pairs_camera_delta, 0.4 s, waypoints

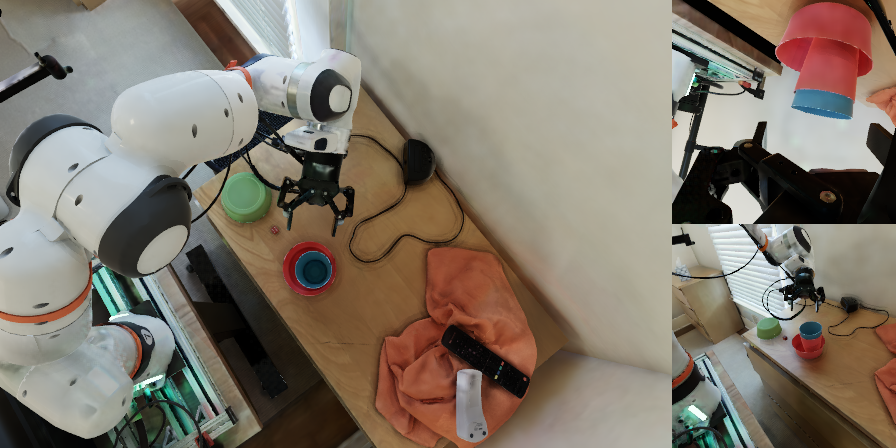R -52 18 940, -18 94 28, 97 14 18, 88. Camera 1065, 0 -16 -99

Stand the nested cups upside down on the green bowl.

position x=+18 y=+15 z=+19 rotation rx=-13.8 ry=+2.3 rz=+3.0 grip=+1
